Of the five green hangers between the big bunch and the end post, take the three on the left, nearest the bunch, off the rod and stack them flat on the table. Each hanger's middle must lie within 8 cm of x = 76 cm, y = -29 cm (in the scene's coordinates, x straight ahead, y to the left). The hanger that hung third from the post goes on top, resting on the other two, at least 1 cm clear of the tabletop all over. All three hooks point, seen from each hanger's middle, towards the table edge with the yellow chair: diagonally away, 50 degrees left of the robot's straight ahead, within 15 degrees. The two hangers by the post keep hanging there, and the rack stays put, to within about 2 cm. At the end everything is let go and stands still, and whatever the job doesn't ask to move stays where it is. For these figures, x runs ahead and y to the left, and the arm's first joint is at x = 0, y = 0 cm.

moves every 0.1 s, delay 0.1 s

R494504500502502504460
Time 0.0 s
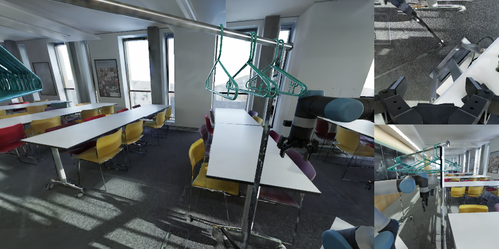C517 R624586394499600500596501473085

R488507500504503508460
R477513499507506514460
R468517499510508518490
R454518498513510524460
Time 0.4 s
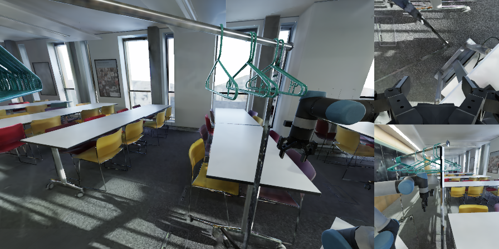C517 R621587394493600504595508471067

R443518498515511528471
R431511497517512532485
R423504496518512535485
R417493493518511537491
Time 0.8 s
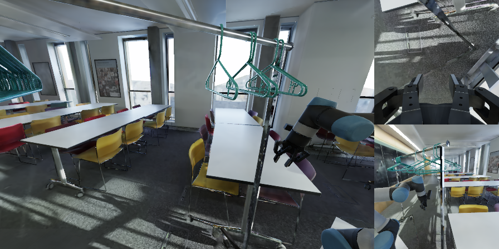C517 R608591394473595518588532465035

R413483490518511538500
R413472486517509538500
R414464483516508539500
R420456479515506538500
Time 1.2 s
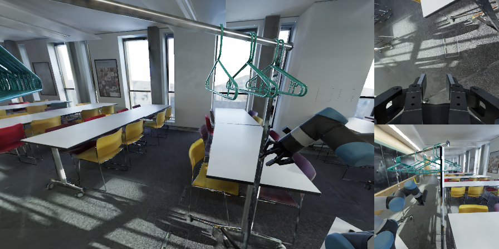C517 R588587393449578536570562465030

R425451476513505538500
R433448473512503537500
R439446472511502537500
R445445471510501537500
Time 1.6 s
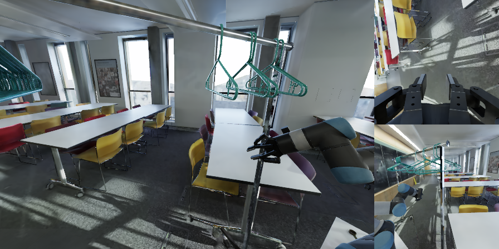C517 R570575389430553548545585472030

R450444470510500537500
R455443469510499538500
R459442468509498538500
R463442468509497540500
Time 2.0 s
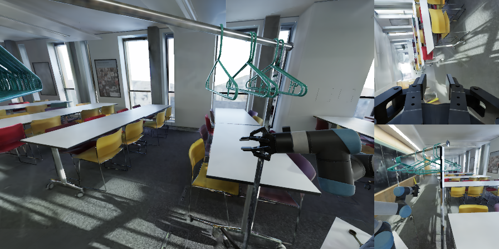C517 R557561383418524552516597480030

R467442467509496541500
R471442468509495542500
R474444468510495542500
R478447469510494542500
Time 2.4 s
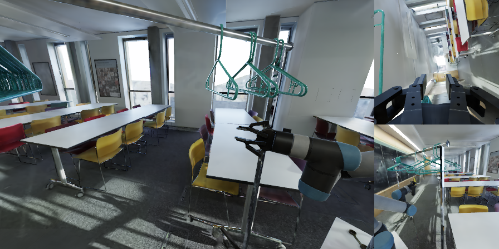C517 R549546376414491551483598488030

R481450469509494542500
R485455471509494541500
R488460473508494539500
R491467476507494535500
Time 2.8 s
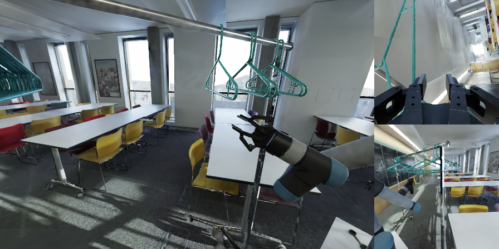C517 R544533369421458545451587495030

R493474479506494531500
R495481483505495524500
R496486487504496519500
R497492491503497513500
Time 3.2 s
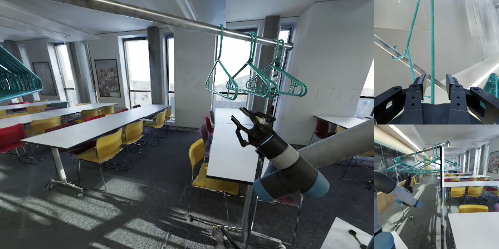C517 R542525364433436539430571497030

R498496495501498508500
R499498497500499504500
hold
hold
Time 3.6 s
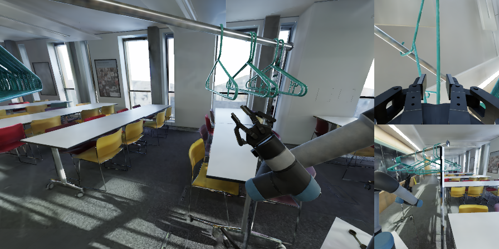C517 R542524362439430536424565497030

hold
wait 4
R492495502
R486490503501501500500
R479483506
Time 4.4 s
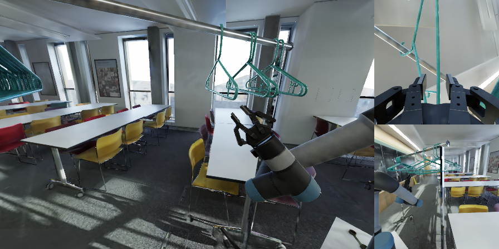C517 R541523362439430536424565496030

R474477508
R475475510
R476475511
R479477511
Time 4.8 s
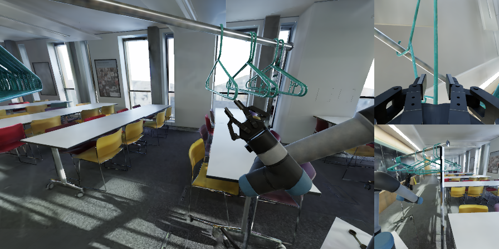C517 R535519364439430536424565497030

R482478510
R485482509
R488485507
R492489505
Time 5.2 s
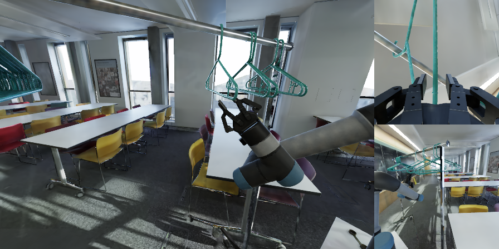C517 R531514366439430536424565497030

R495493503
R497496502500500501470
R498497501500500501470
R499498501500500501470
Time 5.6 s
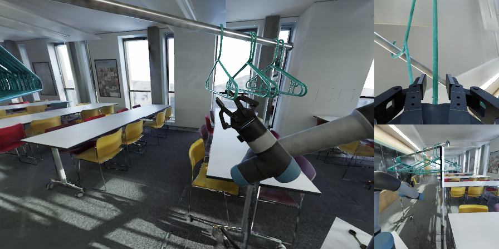C517 R529512367439430536424565497030

hold
R500499500500500500480
R500500500500500500492
R500500500500500500492
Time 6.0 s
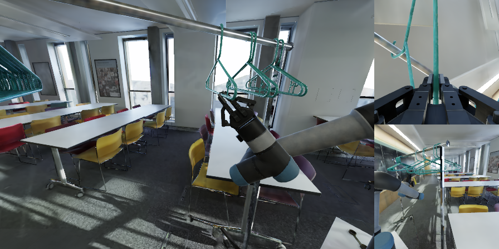C517 R529511367440429536423564497008

R500500500500500500492
R500493499
R500486498
R501477492
R502468486
R503468474
R504470464
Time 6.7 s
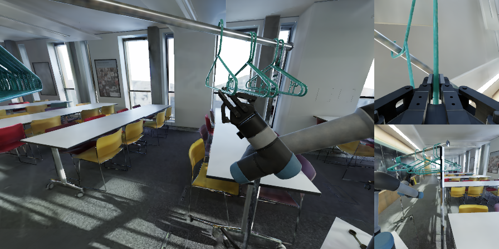C517 R529507366439429537423564497008

R504477452
R505483444
R508487432501501500492
R511490423502502500492
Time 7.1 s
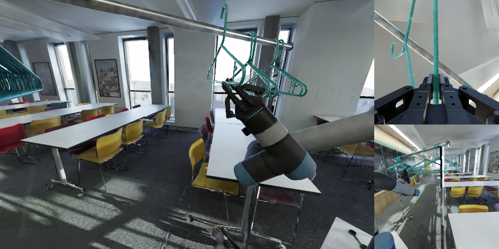C517 R529501356440429537423564497008

R518489416504503500492
R524487411505505499492
R530484417507507499492
R535482423507508499492
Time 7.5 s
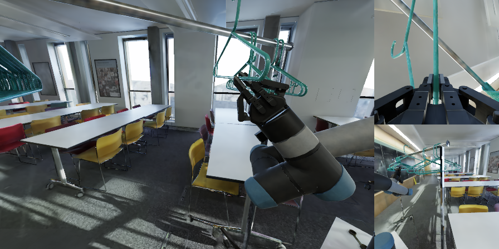C517 R532498336440428536423564501008

R536481437507509499492
R535481449507509500492
R527486466505506500492
R519490480504504500492
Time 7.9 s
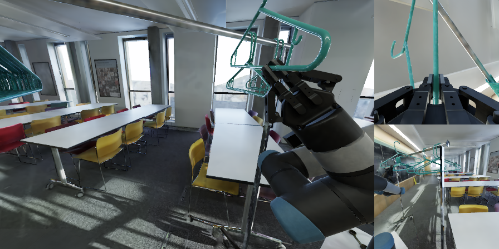C517 R540494320442427536424564510008

R512494489502502500492
R507496495
R504498498
R503499499
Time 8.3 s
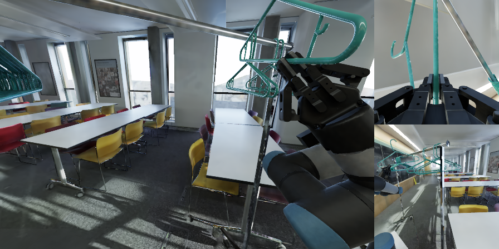C517 R543492316443426535424564513008

hold
hold
hold
hold
